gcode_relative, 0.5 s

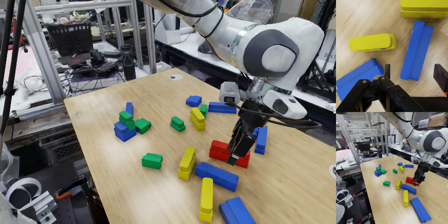R 561 -157 117, -36 10 -93, 74 63 -22, 64. Camera 220 -395 524, 43 71 -56, 83 -55 -5

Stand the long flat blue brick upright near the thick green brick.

G91 G1 X3.8 Y-6.9 Z-23.3 A-2.6 B4.1 C-7.3 S64.6
